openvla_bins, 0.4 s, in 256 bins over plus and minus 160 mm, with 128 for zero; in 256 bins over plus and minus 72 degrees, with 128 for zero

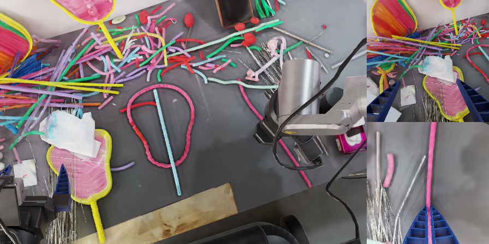R 211 20 998, 7 23 97, -79 61 -9, 4. L -296 101 846, -1 -71 71, 100 -2 0, 102. Camera 1002, 0 -16 -99

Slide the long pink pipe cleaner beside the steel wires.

128 128 128 128 128 128 0 128 128 128 128 128 128 255
